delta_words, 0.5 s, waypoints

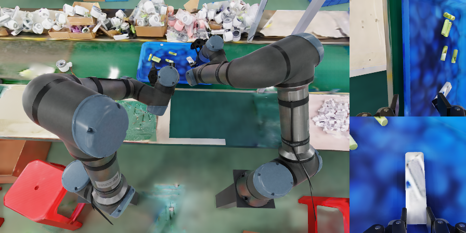R 119 928 843, -20 91 37, 88 0 48, 28. L -21 805 653, 4 79 61, 4 -61 79, 54. Camera 947, -1 88 47, 100 1 0

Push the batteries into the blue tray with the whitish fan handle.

R down 2 tipaway 0 open 16 L left 2 up 10 near 8 cw 1 open 7
